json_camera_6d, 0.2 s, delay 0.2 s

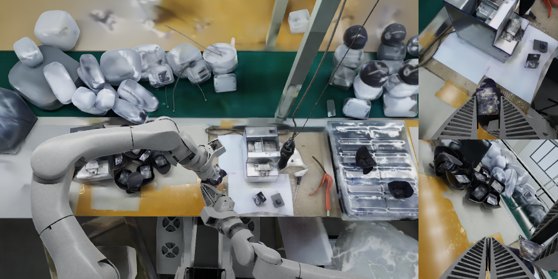R -19 182 1190, -44 -49 75, 44 -85 -30, 3. L 18 120 1154, 29 29 91, 53 75 -40, 37. Camera 1263, 0 -40 -92
{"right": {"position": [-0.019, 0.182, 1.190], "rotation": [-0.785, -0.197, -0.588, 0.437, -0.848, -0.300], "gripper": 0.003}, "left": {"position": [0.018, 0.120, 1.154], "rotation": [0.800, -0.597, -0.064, 0.526, 0.748, -0.404], "gripper": 0.037}}

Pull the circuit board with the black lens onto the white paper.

{"right": {"position": [-0.019, 0.183, 1.190], "rotation": [-0.787, -0.197, -0.585, 0.436, -0.848, -0.300], "gripper": 0.000}, "left": {"position": [0.017, 0.122, 1.153], "rotation": [0.798, -0.600, -0.058, 0.529, 0.743, -0.410], "gripper": 0.031}}
